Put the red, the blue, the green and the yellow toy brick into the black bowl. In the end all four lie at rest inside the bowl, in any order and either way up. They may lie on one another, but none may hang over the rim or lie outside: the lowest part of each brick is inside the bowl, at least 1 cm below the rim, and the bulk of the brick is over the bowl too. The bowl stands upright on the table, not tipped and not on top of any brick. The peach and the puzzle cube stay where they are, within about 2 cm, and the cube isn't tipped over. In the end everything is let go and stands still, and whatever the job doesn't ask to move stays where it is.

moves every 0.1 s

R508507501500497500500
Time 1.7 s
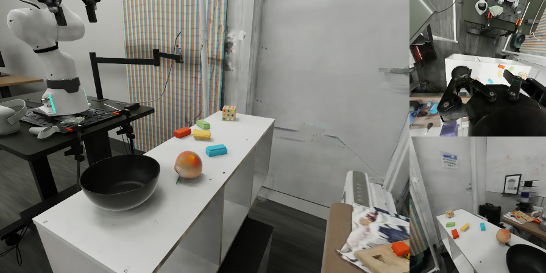C522 R424491403502599514536486592089e346403485

R516514502499495500500
R534529504498491500500
R548541505498489500500
R560551506498487500500
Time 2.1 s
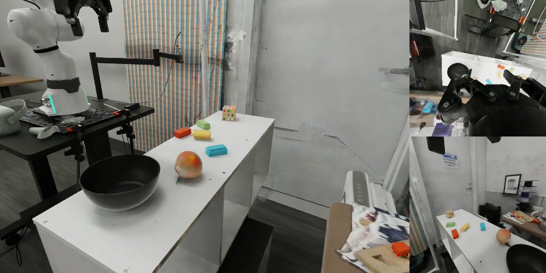C522 R432498406501599512530488595089e351403482

R566556506498486500500
R568558504497485500492
R569556503497484499492
R571554501497483499489
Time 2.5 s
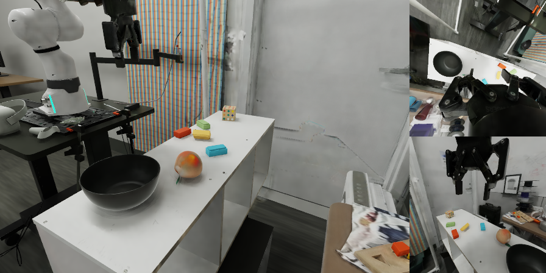C522 R451516409499600509515491598080e367406476

R572553500497483499500
R573553499497482499492
R573554500497482499500
R574555500497483498493
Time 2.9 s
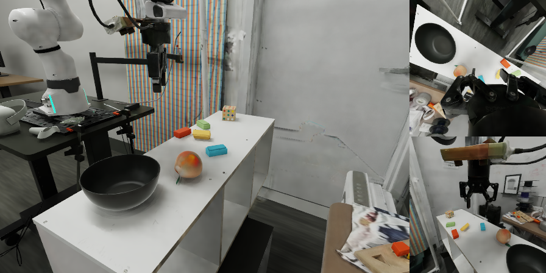C522 R470532412497600505498495600072e384412470

R574556500497483498500
R574556500498483498493
R574557500498484498500
R570554499498485498500
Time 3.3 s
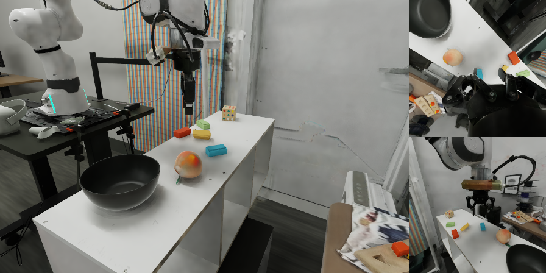C522 R489549415498600503481497598065e401424466

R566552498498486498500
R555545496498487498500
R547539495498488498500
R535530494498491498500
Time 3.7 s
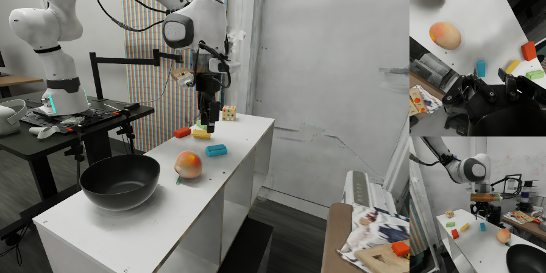C522 R503563416498600502470498595065e412436463

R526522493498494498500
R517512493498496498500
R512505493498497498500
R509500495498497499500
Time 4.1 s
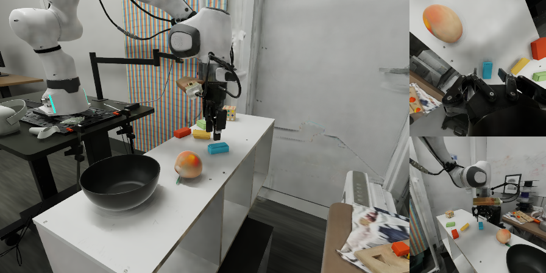C522 R507567416499600501468498595065e416441462

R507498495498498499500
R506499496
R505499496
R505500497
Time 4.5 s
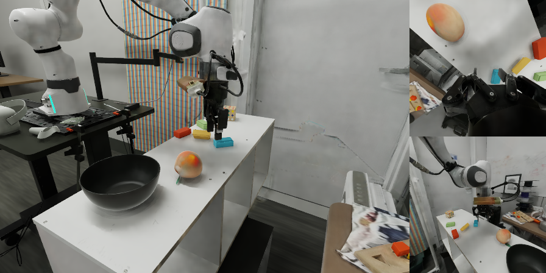C522 R508567415499600500467500594065e416442462

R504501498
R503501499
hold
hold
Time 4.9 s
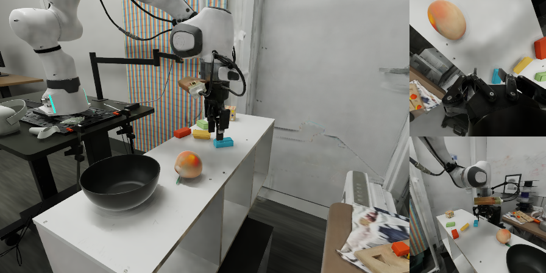C522 R509567415500600500466500594065e416442462

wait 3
R503498509
R508497517501502500500
R515492531501504500500
R520488542500506500500
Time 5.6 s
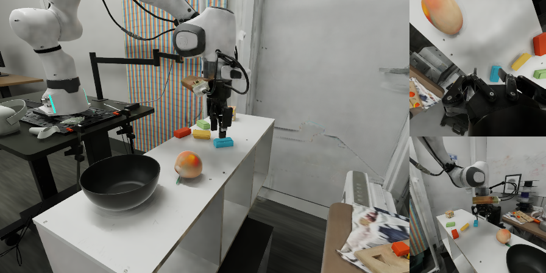C522 R512566419500600500466501594065e417442464

R519492544500508500500
R515496541501508501500
R507502526501507501500
R502507512501505502500
